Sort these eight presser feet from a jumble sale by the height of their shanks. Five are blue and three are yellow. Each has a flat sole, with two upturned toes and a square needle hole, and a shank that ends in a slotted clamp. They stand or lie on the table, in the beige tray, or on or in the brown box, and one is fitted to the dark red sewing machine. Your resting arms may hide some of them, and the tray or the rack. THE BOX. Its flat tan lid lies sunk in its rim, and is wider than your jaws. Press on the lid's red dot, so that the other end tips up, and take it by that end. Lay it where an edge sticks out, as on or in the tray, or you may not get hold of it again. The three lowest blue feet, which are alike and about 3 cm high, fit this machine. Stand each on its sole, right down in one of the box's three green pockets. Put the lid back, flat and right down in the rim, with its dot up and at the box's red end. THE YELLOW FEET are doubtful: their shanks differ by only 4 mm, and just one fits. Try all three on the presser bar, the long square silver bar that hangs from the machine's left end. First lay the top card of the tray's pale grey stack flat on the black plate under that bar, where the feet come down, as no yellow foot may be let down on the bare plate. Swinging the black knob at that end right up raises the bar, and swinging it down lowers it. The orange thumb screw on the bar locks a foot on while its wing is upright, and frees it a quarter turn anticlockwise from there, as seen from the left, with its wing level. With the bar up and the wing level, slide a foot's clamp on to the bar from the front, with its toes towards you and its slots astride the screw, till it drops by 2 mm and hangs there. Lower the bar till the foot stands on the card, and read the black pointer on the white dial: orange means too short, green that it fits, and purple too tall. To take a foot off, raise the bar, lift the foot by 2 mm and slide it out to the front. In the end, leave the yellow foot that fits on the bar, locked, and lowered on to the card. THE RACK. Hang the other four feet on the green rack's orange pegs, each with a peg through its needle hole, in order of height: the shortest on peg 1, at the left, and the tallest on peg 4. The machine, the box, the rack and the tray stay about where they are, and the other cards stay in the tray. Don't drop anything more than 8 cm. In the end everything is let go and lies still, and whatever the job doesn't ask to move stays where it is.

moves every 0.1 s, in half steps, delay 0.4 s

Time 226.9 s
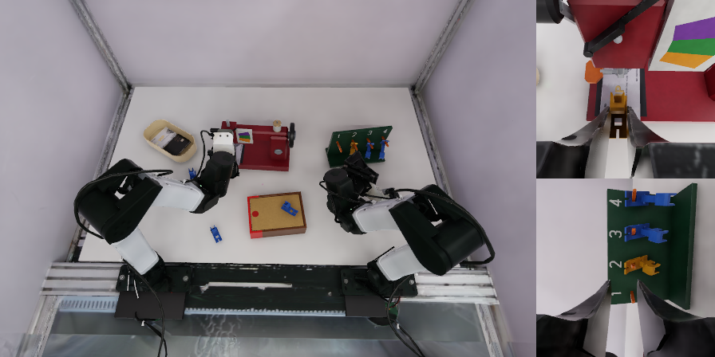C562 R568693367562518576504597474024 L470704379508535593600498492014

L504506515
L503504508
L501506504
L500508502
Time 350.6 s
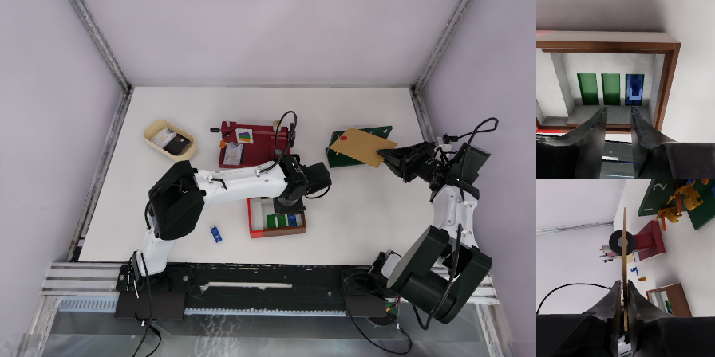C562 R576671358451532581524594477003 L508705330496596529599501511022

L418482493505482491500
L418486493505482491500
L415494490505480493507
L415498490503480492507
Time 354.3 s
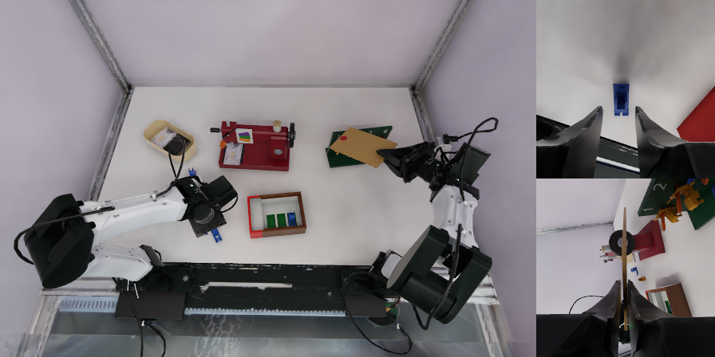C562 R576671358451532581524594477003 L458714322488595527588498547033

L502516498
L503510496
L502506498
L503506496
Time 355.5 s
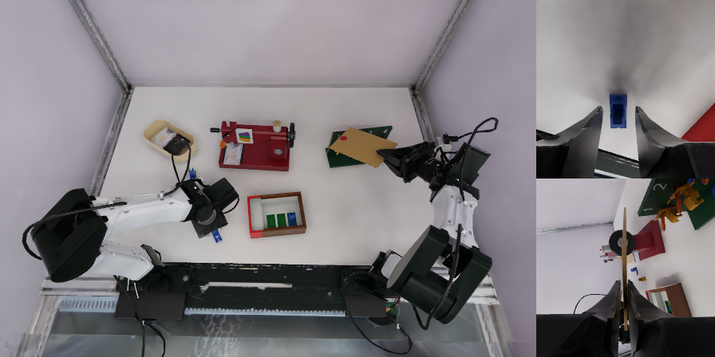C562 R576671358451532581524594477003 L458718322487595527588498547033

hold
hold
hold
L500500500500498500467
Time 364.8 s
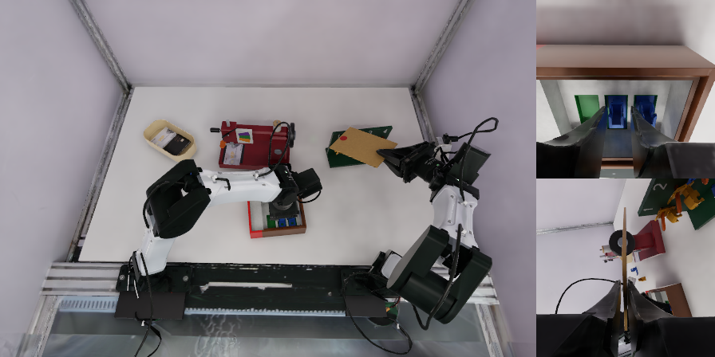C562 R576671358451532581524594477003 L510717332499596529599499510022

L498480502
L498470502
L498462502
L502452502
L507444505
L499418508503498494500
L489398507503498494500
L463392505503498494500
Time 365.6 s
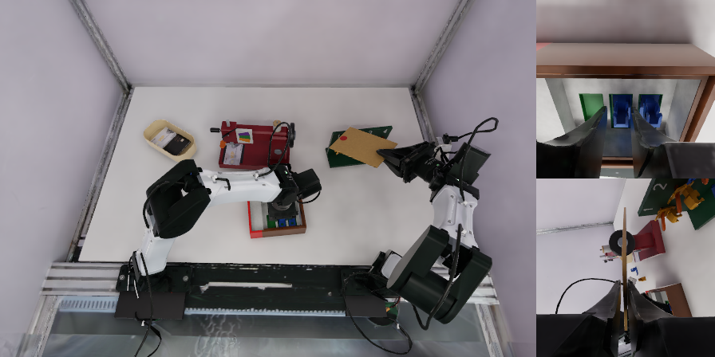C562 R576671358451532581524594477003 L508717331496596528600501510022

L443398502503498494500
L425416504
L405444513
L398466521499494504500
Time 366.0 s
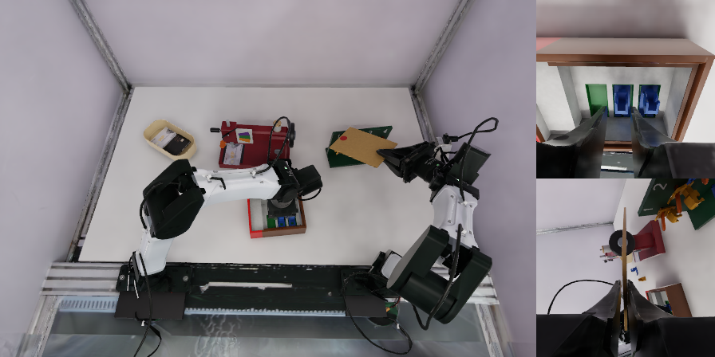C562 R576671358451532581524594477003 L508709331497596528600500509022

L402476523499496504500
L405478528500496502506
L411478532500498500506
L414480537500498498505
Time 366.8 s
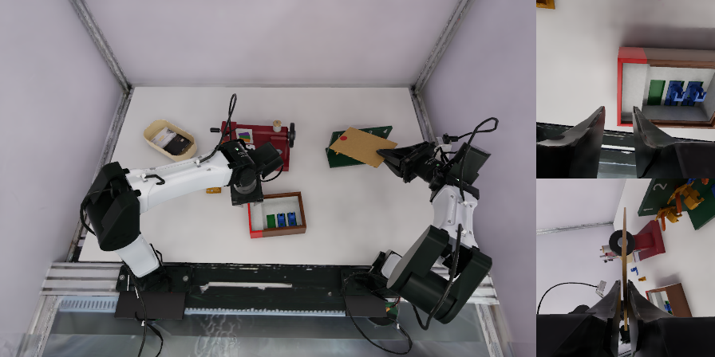C562 R576671358451532581524594477003 L481697337495596529599501514027

L429496545501502494506
L431498545501504492500
L433500549503504492500
L434502552503504492500
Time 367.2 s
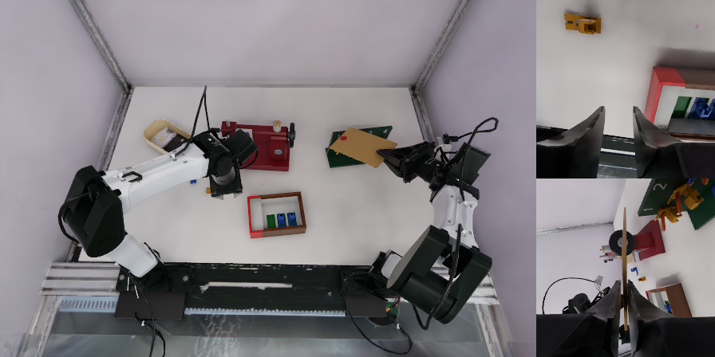C562 R576671358451532581524594477003 L468697343493596529599502516029

L438504554503504492500
L440508556505504493500
L442514559505504493500
L444518559503504494500
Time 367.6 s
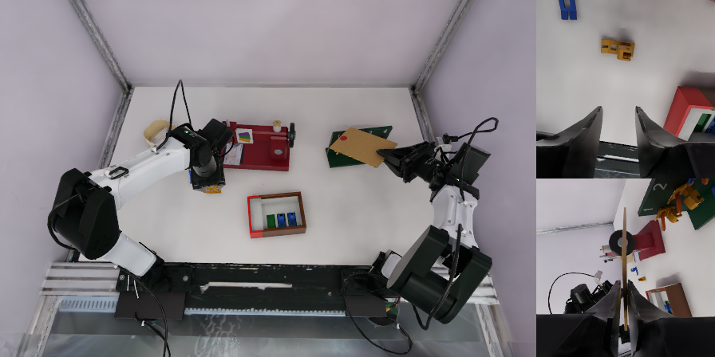C562 R576671358451532581524594477003 L455698349492596527598503518033

L453528564501504494500
L463532564501506494500
L476528561503506494500
L484516560507504493500
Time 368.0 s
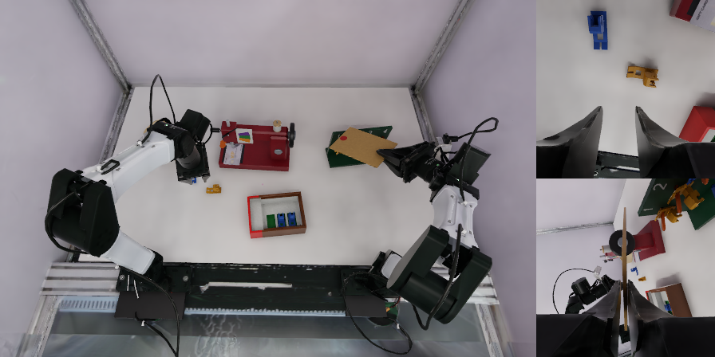C562 R576671358451532581524594477003 L444699357492595529598502520033

L490506557509504491500
L496502556511502491500
L501500553511500491500
L503498549509500491500
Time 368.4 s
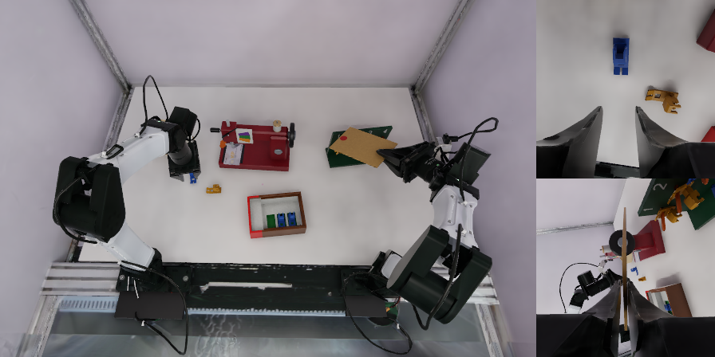C562 R576671358451532581524594477003 L437706362491597525598504518033

L504498547509500491500
L502498547509498491500
L502498545509498493500
L502498545509498493500
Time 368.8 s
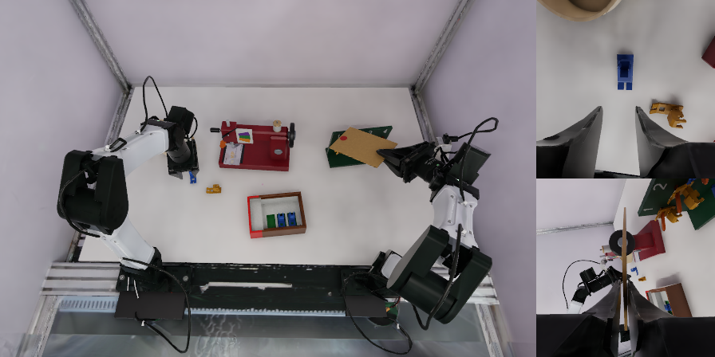C562 R576671358451532581524594477003 L436709365492596525598504517033

L505492541509498493500
L503488537509498493500
L504486533509498493500
L504486531507498493500
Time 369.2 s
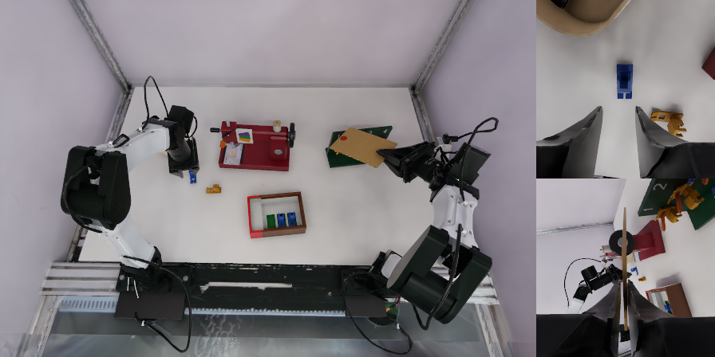C562 R576671358451532581524594477003 L436711367492596525598504517033

L504488531507498493500
L502488529507498493500
L503490523507498493500
L502494512505500495500
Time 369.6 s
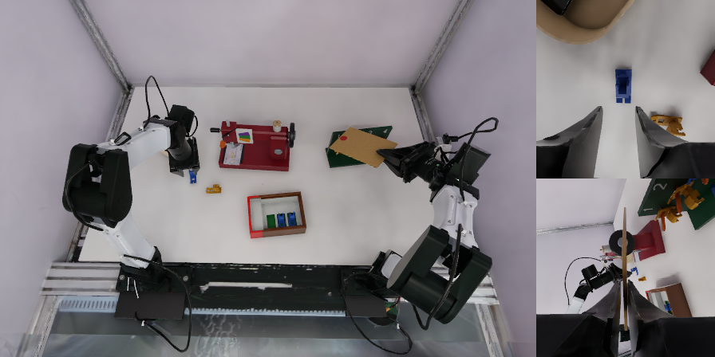C562 R576671358451532581524594477003 L436711368492596526598503517033

L505498507
L503498504
hold
hold
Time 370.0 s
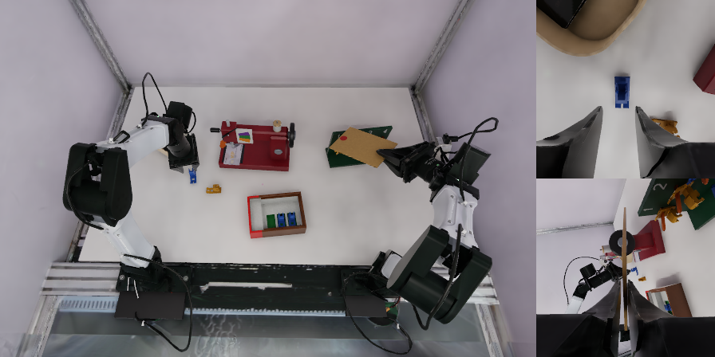C562 R576671358451532581524594477003 L435710371494596529598501519033

hold
hold
L500512502
L500522502
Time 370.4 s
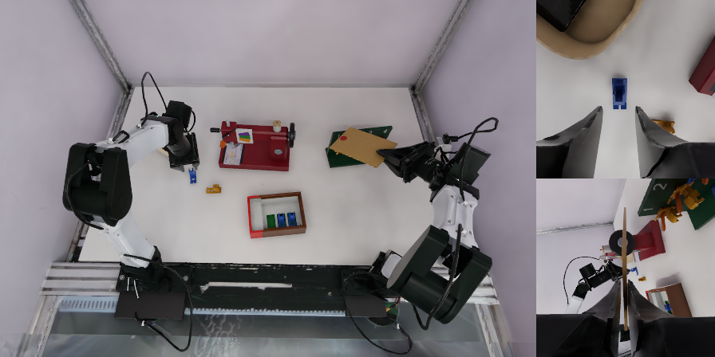C562 R576671358451532581524594477003 L436710372495595529598499518033

L500528502500502498500
L498532498
L499534494
L498536486
L498538482494500501500
L497538479492500501500
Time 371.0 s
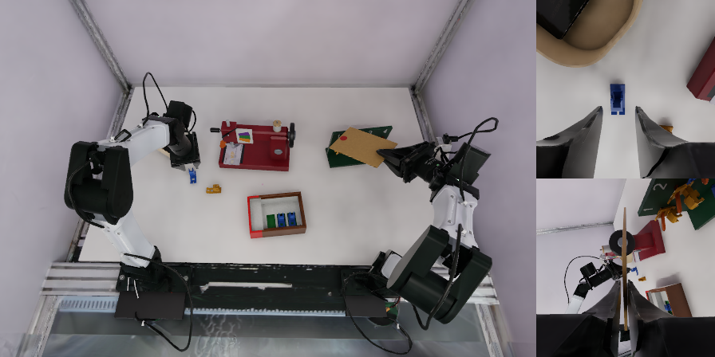C562 R576671358451532581524594477003 L436711374496595532598498518033

L496536481494500501500
L496530481494500501500
L497526479494500501500
L497520479494500501500
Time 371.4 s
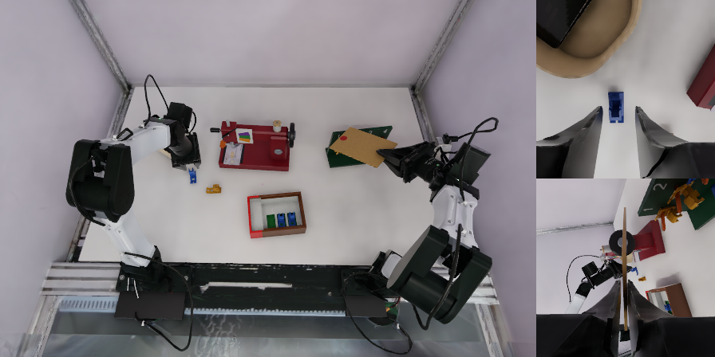C562 R576671358451532581524594477003 L436714375496595532598498517033

L497520479494500501500
L497520477492500501500
L497520477492500501500
L497516479492500501500
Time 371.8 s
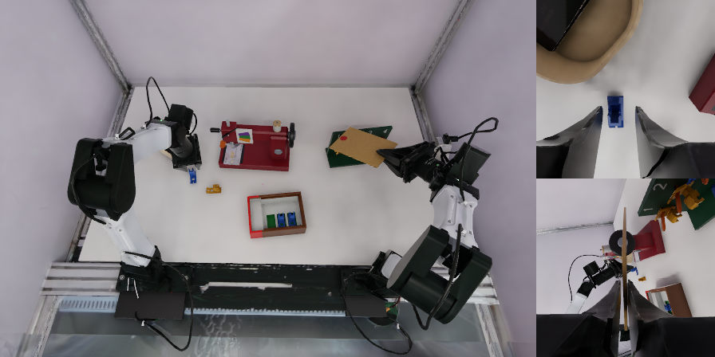C562 R576671358451532581524594477003 L436715375497595532598498517033

L498512486
L499504492
L499502496
hold
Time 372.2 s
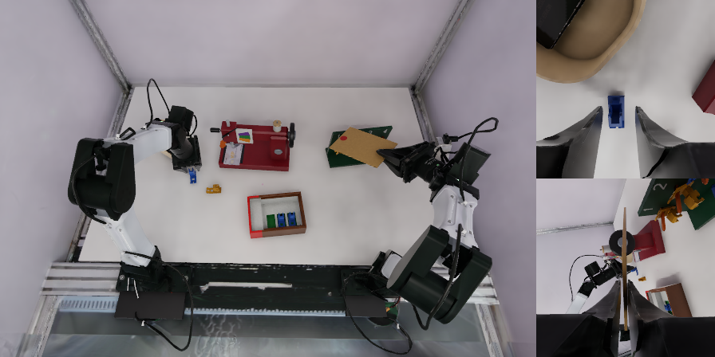C562 R576671358451532581524594477003 L436717374496595530598498517033

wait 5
L498500498500500500467
L500500498500500500467
L500500498500500500479
L500500498500500500487
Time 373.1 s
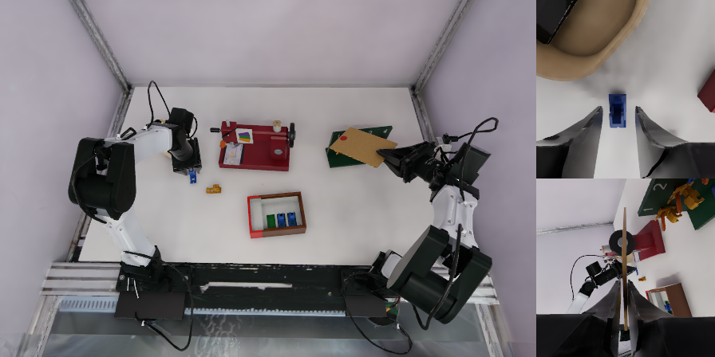C562 R576671358451532581524594477003 L436717373496596529598499517033

L500500498500500500487
L500500498500500500487
L500482498
L500462498
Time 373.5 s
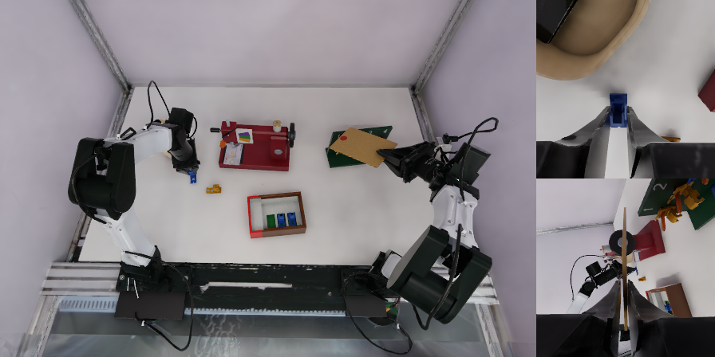C562 R576671358451532581524594477003 L436717373496596529598499517014

L500446498
L500430500
L502432512506500499490
L505438521512500498490
L505452521512500498490
L504460519510500497490
L505462521512500498490
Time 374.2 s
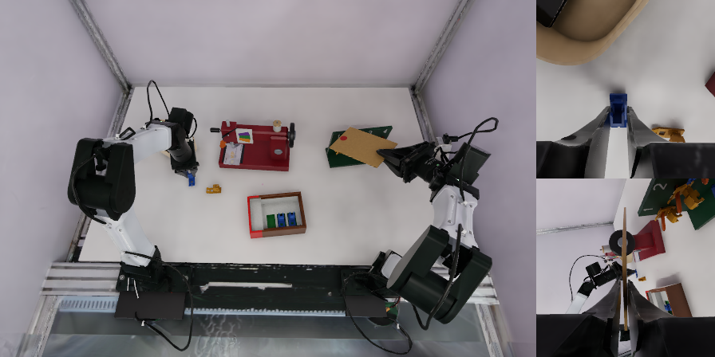C562 R576671358451532581524594477003 L435715370495597524598500517014

L505462523512500498490
L505464525512500498490
L503472521510500499490
L503488510
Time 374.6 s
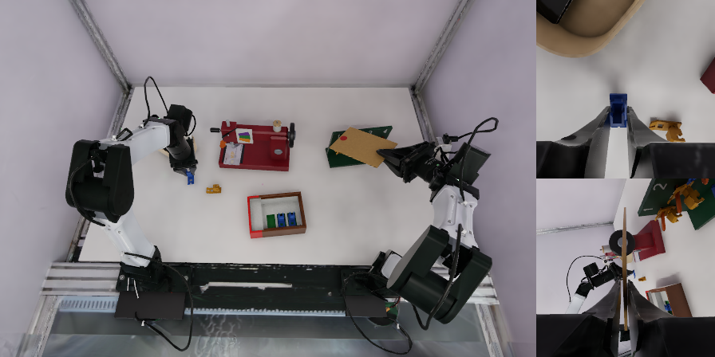C562 R576671358451532581524594477003 L435713370495597524598500517014

hold
L501506496
L501506496
L501506496
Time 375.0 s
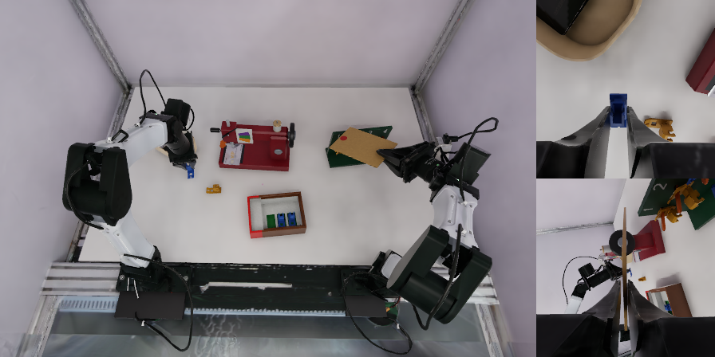C562 R576671358451532581524594477003 L436708373497595530598498517014

L501506496
L501506496
L501506496
L501506496
L501506496
L500506498
L511498475
L522490455496502499490
L535482432
L545470421498502498490
L543468421
L543474423
L545480423496494503490
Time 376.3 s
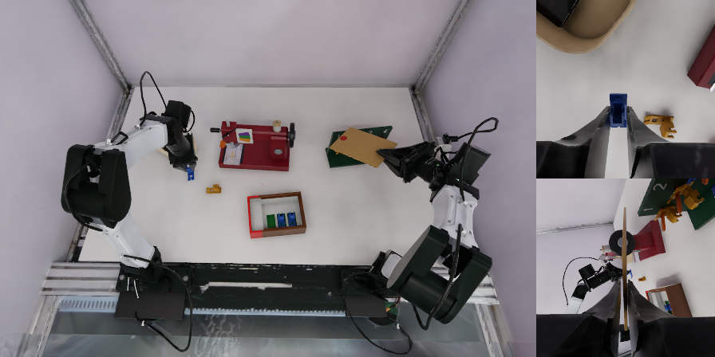C562 R576671358451532581524594477003 L438708368497596528599498515014

L546486426494492503490
L550488428493492505490
L552488432495490505490
L551490436495490505490
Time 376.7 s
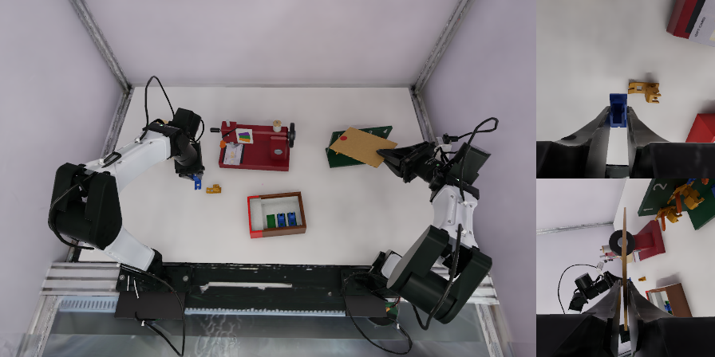C562 R576671358451532581524594477003 L447702357500595530599496511014

L556490443497490506490
L561490452499490506490
L564488460501490504490
L572486473503488504490
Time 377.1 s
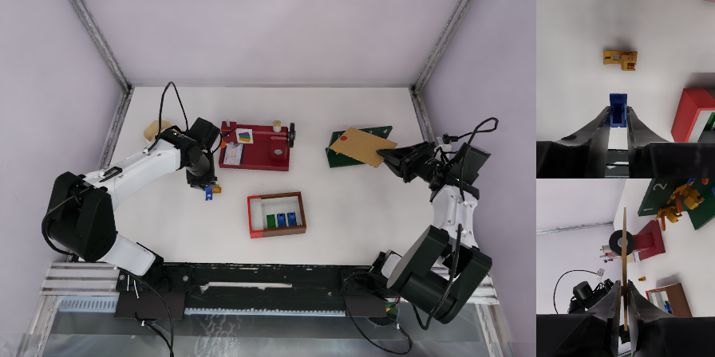C562 R576671358451532581524594477003 L458700347501596527600497509014

L577490482503488504490
L577496486503488506490
L578498488503490504490
L580500493503490504490
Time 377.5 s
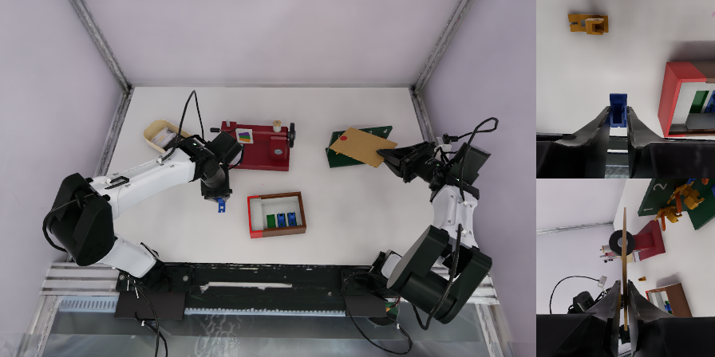C562 R576671358451532581524594477003 L469699338501597526600497507014

L579500497505490505490
L581504501505490505490
L582506503505492505490
L574506506505492505490
